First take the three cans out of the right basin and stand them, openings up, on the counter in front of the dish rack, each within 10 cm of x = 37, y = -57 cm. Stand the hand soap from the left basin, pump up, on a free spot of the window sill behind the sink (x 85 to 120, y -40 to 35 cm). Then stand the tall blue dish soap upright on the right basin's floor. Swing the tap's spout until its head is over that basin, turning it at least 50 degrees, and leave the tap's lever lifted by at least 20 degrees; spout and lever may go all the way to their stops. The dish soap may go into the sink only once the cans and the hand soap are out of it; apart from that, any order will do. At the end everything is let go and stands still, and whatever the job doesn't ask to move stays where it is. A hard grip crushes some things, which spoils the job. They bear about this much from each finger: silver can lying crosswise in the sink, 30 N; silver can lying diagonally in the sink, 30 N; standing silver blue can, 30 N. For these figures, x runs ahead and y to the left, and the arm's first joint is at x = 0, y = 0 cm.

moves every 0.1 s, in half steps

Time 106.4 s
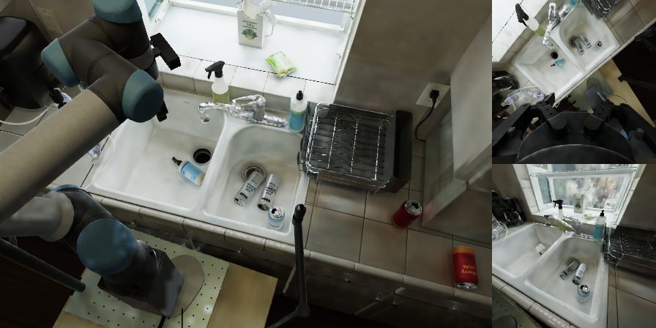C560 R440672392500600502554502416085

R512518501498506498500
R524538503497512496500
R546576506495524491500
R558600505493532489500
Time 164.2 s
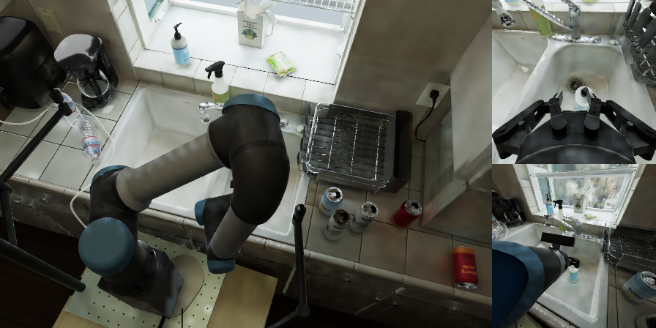C560 R500783403507574567599503487048

R440404597481530508460
R440404599481528508460
R439408601483528508466
R441410604485528506482
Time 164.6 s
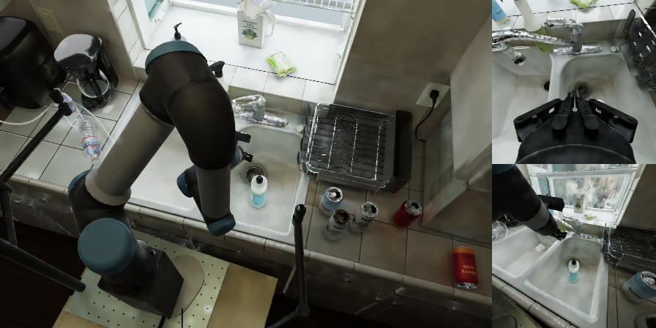C560 R489766421513582556595506469003

R441412606488530503500
R439412607488530503500
R438416609490532501500
R438418611490534501500
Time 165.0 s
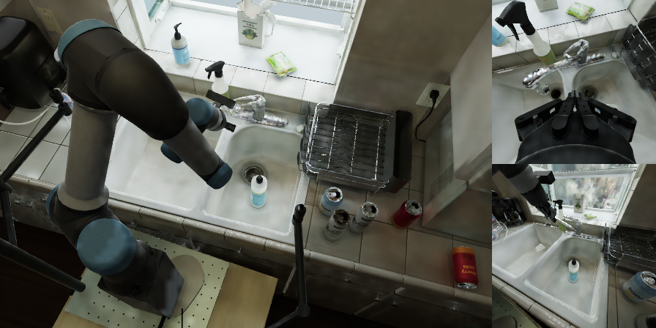C560 R477752441522586546587505450001

R436428615492538499499
R433434619492540497499
R437464621495540495499
R443484620495538493499
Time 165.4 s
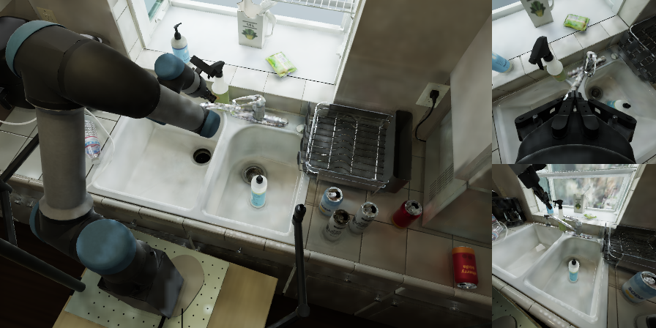C560 R465742462533588535572500430001

R466526599498528496499
R484548579502520496499
R503572545504510498499
R507574527
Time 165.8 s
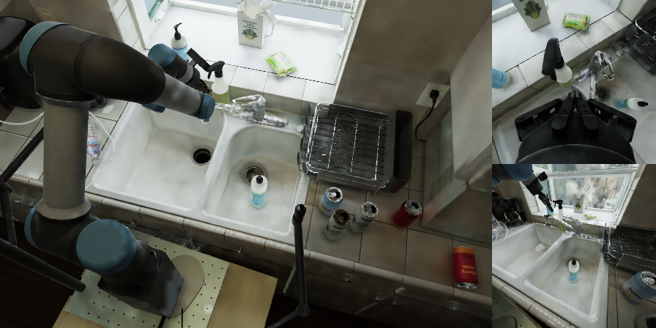C560 R462752475538587531563500422001

R509564509
R507552509
R503528504
R502512502
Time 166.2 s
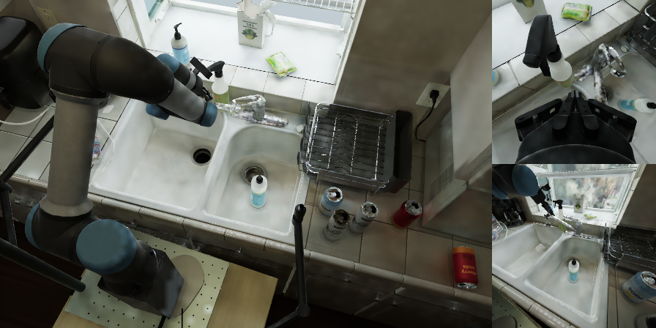C560 R463760476538587531563500422001

R502498502
hold
R503498490
R505498478
R508498467
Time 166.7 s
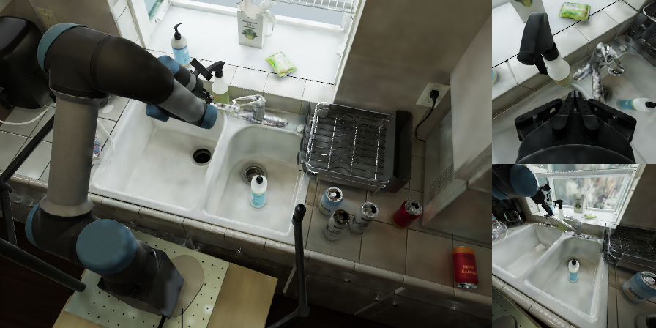C560 R464760474539587531563500422001

R510496465
R513498455
R514498447
R519498444
